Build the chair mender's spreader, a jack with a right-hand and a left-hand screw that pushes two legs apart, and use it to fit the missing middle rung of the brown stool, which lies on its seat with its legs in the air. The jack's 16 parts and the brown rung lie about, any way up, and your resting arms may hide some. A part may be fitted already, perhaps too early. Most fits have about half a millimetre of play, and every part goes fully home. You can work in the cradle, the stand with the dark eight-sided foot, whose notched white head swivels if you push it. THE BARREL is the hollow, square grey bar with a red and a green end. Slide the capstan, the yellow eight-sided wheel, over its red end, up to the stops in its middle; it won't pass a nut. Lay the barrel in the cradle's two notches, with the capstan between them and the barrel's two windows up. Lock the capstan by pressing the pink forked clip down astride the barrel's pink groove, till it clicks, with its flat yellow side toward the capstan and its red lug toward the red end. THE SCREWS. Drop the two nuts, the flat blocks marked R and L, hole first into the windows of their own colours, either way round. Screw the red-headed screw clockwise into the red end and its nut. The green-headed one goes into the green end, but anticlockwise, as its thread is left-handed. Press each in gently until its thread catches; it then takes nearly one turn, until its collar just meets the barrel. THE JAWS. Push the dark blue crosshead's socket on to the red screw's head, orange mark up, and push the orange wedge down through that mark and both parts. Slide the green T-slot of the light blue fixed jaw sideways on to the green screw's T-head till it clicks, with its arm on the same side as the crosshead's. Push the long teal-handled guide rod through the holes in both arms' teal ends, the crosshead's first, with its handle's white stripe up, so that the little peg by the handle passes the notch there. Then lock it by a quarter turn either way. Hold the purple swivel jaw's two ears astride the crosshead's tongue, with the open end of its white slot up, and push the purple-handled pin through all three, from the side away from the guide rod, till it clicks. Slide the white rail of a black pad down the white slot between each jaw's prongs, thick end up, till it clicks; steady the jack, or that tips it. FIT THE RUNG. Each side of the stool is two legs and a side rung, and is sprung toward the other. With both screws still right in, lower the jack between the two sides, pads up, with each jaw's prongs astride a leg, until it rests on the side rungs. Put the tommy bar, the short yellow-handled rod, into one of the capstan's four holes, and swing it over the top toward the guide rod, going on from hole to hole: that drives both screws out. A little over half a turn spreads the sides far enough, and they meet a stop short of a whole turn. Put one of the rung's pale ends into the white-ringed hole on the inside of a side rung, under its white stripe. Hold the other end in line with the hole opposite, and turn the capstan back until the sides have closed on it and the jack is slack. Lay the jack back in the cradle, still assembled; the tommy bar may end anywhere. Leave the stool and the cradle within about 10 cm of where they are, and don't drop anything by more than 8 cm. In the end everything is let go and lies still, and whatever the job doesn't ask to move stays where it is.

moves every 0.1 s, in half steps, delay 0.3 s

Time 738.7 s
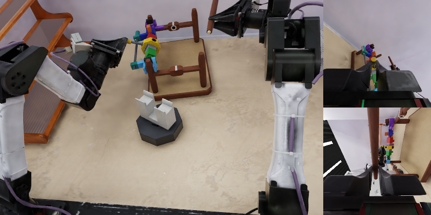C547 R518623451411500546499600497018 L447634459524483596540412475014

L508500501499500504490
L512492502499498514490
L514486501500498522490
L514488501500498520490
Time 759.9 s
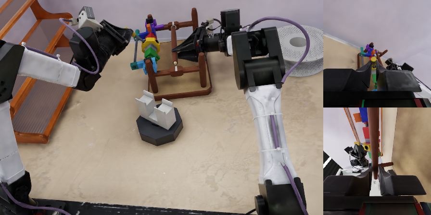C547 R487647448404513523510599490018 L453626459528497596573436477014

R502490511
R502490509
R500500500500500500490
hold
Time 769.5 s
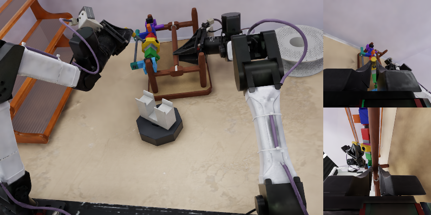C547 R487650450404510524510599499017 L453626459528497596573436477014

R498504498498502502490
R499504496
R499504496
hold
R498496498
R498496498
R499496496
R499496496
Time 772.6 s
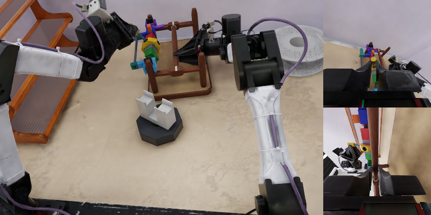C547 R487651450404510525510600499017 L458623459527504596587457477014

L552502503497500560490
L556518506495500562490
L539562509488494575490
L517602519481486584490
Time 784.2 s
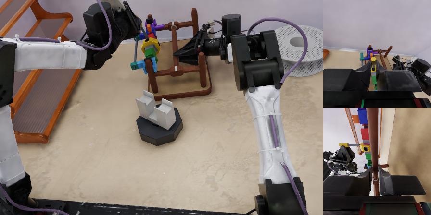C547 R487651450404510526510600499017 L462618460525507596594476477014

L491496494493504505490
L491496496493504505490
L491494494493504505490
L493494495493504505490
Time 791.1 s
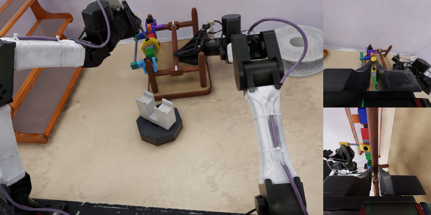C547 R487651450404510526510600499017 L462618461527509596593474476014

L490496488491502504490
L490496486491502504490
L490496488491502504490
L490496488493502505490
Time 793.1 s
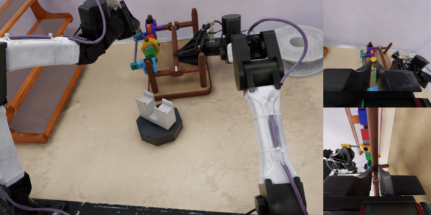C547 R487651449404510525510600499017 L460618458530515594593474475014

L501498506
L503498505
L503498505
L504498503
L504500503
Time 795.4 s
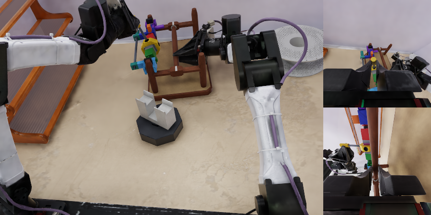C547 R487651450404510526510600499017 L461617459529513595593474475014

L507512497
L507512497
L507514497
L509516498
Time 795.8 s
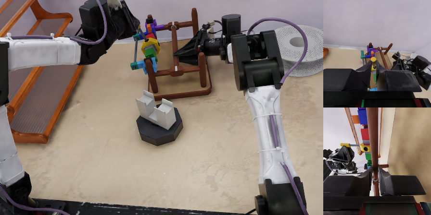C547 R487651450404510526510600499017 L461618459529514595594475475014

L509518496
L509520496
L509520496
L507520497
L507522497
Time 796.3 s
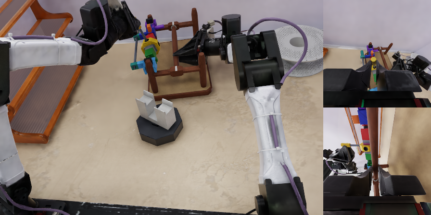C547 R487651450404510526510600499017 L461619459529514595594475475014

L507520497
L507520497
L507520497
L507518497
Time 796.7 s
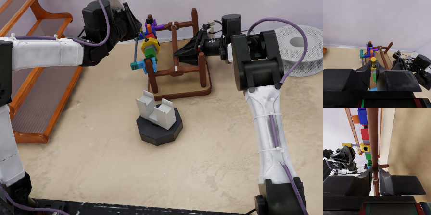C547 R487651450404510526510600499017 L462621459529515594594476475014

L507516497
L505516497
L505516495
L505516495
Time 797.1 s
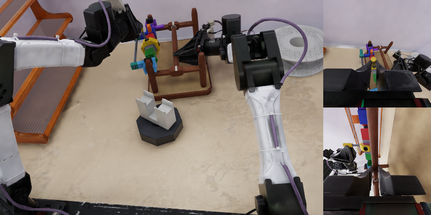C547 R487651450404510526510600499017 L462622460530515594594476474014

L505516495
L505516495
L505516495
L503516496
L503516496
L503514496
L503514496
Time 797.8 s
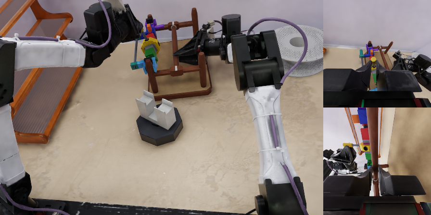C547 R487651450404510526510600499017 L462622460529514595594476474014

L503514496
L505518495496500509490
L507522495495498517490
L509524494495498530490
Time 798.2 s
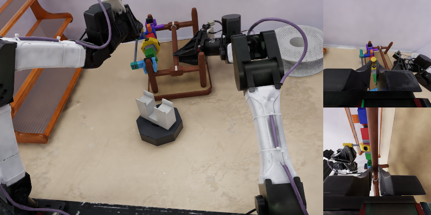C547 R487651450404510526510600499017 L462622460529513595594476474014

L513526496491498537490
L517524497490498543490
L517524497488498543490
L517526497488498543490
L517526497488498543490
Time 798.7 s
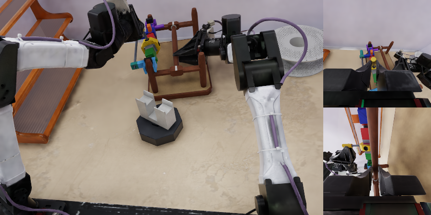C547 R487651450404510526510600499017 L464621459527513595596485475014

L517526497488500543490
L517528497488500543490
L515528497488500543490
L515528497488500543490
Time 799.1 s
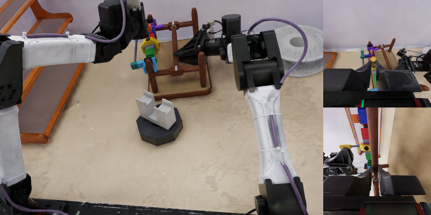C547 R487651450404510526510600499017 L467621459523518596597500477014

L513530496488500543490
L513530496488500543490
L511530496488498543490
L511530498488498543490
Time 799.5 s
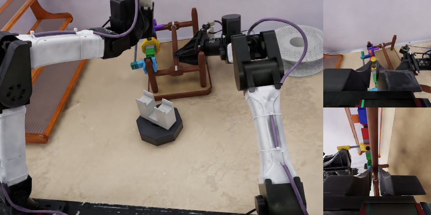C547 R487651450404510526510600499017 L471621459519521596596516477014

L509532498488498541490
L507532497488498541490
L507532497488498541490
L507532497488498543490
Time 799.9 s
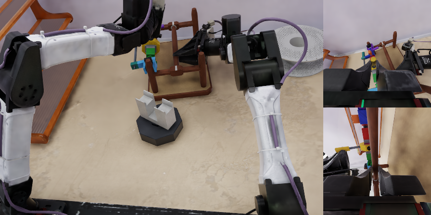C547 R487651450404510526510600499017 L475622459515524596592531478014

L505532497488498543490
L505534497488498543490
L503534496488498543490
L503534496488498543490
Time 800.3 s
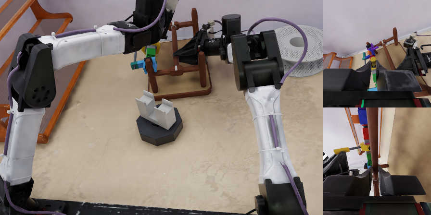C547 R487651450404510526510600499017 L478623459510527596587545479014

L503534496488500541490
L505532497489500539490
L504530499490500531490
L506526499491500525490
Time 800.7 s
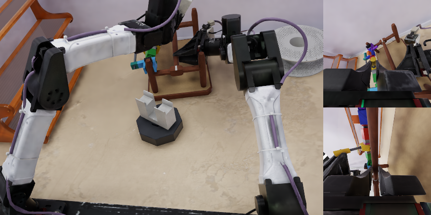C547 R487651450404510526510600499017 L482625460505528596579558479014

L500522500491500517490
L496520499492500513490
L488514500491500502490
L484510501493500495490
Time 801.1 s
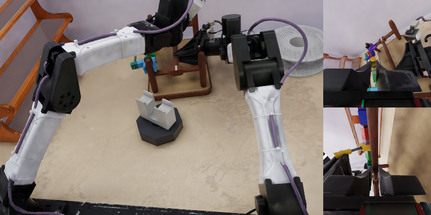C547 R487651450404510526510600499017 L484627460501529596571567479014

L479508502491500492490
L478506500493500484490
L478502498491502480490
L478504498489502480490
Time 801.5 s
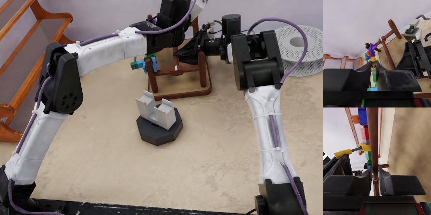C547 R487651450404510526510600499017 L484627460500529596570568480014

L482506499488502486490
L484508499490502490490
L484508499489502494490
L484508499489502494490
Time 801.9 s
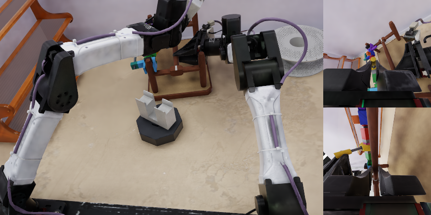C547 R487651449404510526510600499017 L484627459502528596574564480014

L484508499489502494490
L484508499489502494490
L484508499489502494490
L490508498489502496490
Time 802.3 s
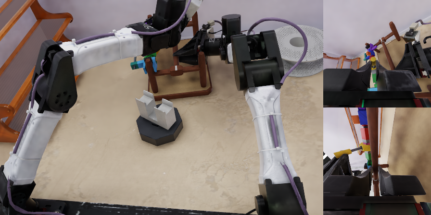C547 R487651449404510525510600499017 L483627459503527596575563480014

L496508497488502498490
L498502498488502498490
L500498498488502498490
L502494498490502498490
L504488501492502499490
L508480501492500497490
L512472500495500495490
L516466499497500493490
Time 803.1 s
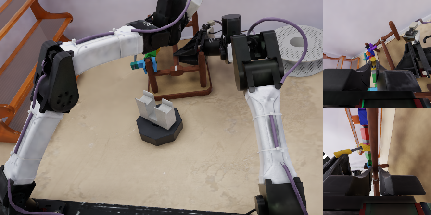C547 R487651449404510525510600499017 L484627460502530595574564478014

L519460497500502490490
L503446496501502472490
L484438497502504454490
L468432496503504440490
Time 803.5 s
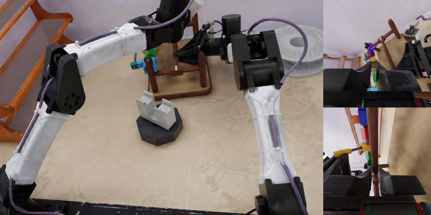C547 R487651449404510525510600499017 L484627460500533594572566477014

L456420494503506427490
L452420493502504423490
L448424495504502423490
L444430494504502425490
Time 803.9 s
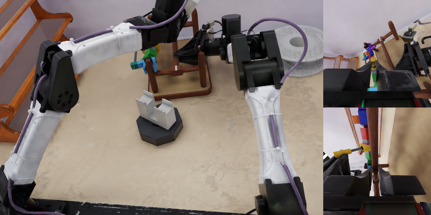C547 R487651449404510525510600499017 L483626460506533594578557475014

L440434495503500427490
L436440494501500427490
L434446496501498429490
L432452496501498429490
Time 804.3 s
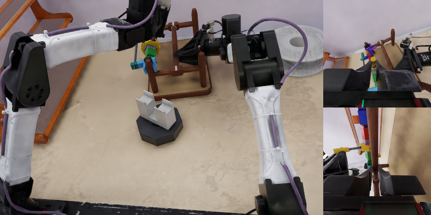C547 R487651449404510525510600499017 L477622459518529594591531473014

L429456497500498431490
L427462497500498433490
L427468497500498435490
L425474496500498435490
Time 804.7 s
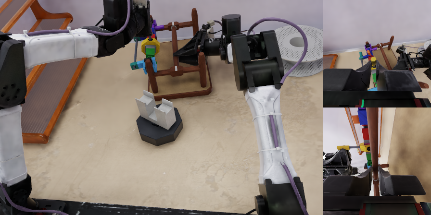C547 R487651449404510525510600499017 L469621459527522594596501472014

L425480496499498437490
L425484498497498436490
L425490498497498438490
L427494499496498442490
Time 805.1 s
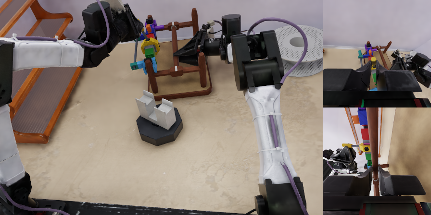C547 R487651449404510525510600499017 L462621459533512594592472471014

L433494500497496449490
L439494501498496455490
L451494503501494464490
L456494508501494470490
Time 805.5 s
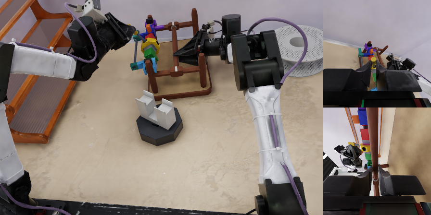C547 R487651449404510525510600499017 L455624458537503593579447470014

L462494509501492472490
L464496510501494474490
L465498512500494476490
L468500510500494476490
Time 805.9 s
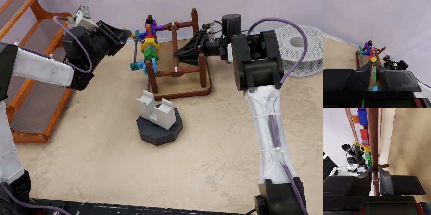C547 R487651449404510525510600499017 L452626458538498593570435470014

L472498511499494482490
L474494509499494486490
L476492510498494489490
L476490510498492491490
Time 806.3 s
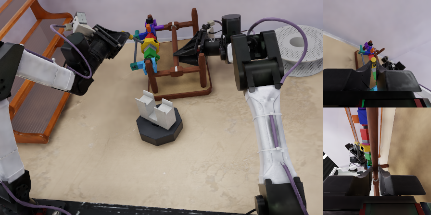C547 R487651449404510525510600499017 L450628458537494593563429470014

L476490510499492494490
L476490510499494494490
L478490508499494494490
L480488509499494496490
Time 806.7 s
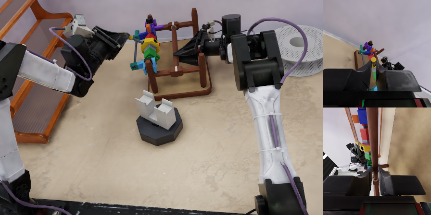C547 R487651449404510525510600499017 L450629458537493593562427470014

L482488509501494496490
L482488507502494498490
L482488507502494500490
L484488507502494500490
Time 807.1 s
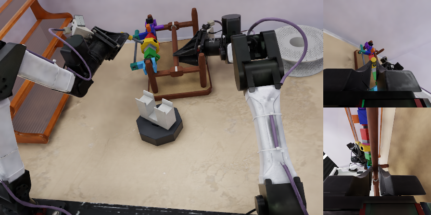C547 R487651449404510525510600499017 L449629458537494593560425471014

R498498500 L493488505501496506490
L501490504500496510490
L508490503500498512490
L512492502499498516490
L518494503496498520490
L524496502496500524490
L526496501495500526490
R498496500 L529498499495500526490
L525500498498500524490
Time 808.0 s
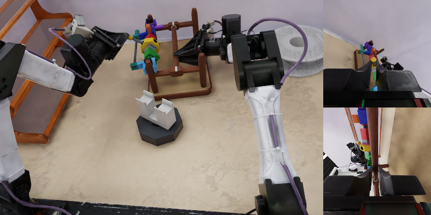C547 R487651449404510525510600499017 L449629458537495593560425472014

L521500498498500522490
L519500497498502520490
L517500497499502518490
L517500497499502518490
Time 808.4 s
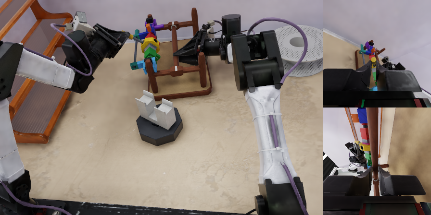C547 R487651449404510525510600499017 L450629459536498593563427474014

L519500497499502518490
L517502497499502516490
L513504496498502512490
L511506496499502508490
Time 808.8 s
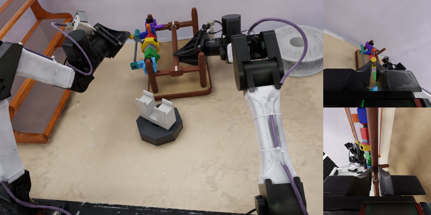C547 R487651449404510525510600499017 L451628459536498593565429474014

L507508497
L507508497
L505508497
L505508497
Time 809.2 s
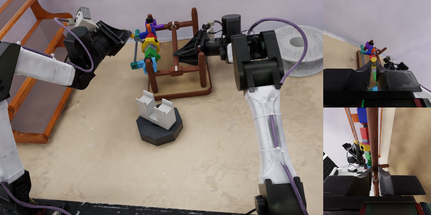C547 R487651449404510525510600499017 L452628459536500593569433474014

L505510495495502505490
L507512493494502511490
L510512492494500521490
L512512492493500529490
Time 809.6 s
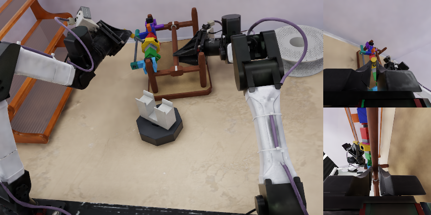C547 R487651449404510525510600499017 L452628459536500593570433474014

L516510493492500533490
L515508495492500535490
L518508493493500535490
L518508493494502533490
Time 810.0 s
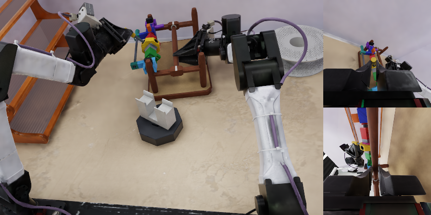C547 R487651449404510525510600499017 L453626459534504594576440475014

L518510493494502533490
L518510493494502533490
L518510493494500533490
L518510493494500533490
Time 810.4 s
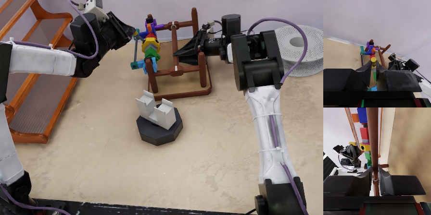C547 R487651449404510525510600499017 L456624459533510594585452476014

L519512495494500533490
L519512497494500533490
L521514498494500531490
L523516498494500531490
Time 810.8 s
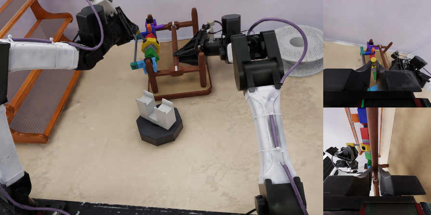C547 R487651449404510525510600499017 L459623458531516594591466476014

L521518498494498531490
L520518500496498532490
L520518500496498532490
L520518500496498534490
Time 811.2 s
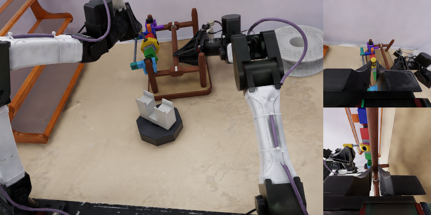C547 R487651449404510525509600499017 L462621458528521594595480476014

L520518500496498534490
L520520502496498534490
L518520501496498534490
L518522501496496534490
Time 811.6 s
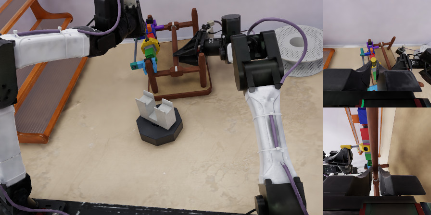C547 R487651449404510525510600499017 L466621458525525594597495476014

L518522501496496534490
L518522501496496534490
L516524501496496532490
L516524501496496532490
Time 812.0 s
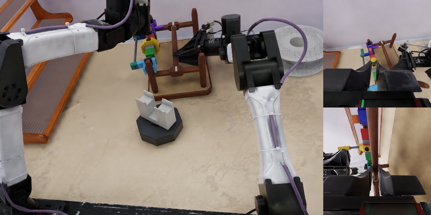C547 R487651449404510525510600499017 L470621458521529593596510475014

L514524501498494532490
L516524503498494532490
L514524501498494532490
L514526503498494532490
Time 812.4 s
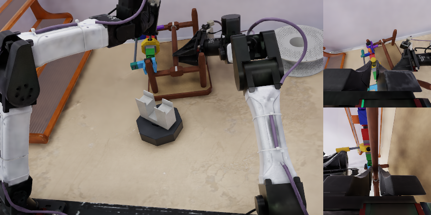C547 R487651449404510525510600499017 L473621458516533593594525475014

L514526503498494532490
L514526503498494534490
L516526501498494532490
L516526503499494530490
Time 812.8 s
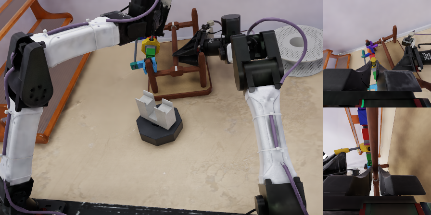C547 R487651449404510525510600499017 L477622458511535593589539475014

L516524503500494522490
L513520504501494516490
L509516504503494507490
L506514503
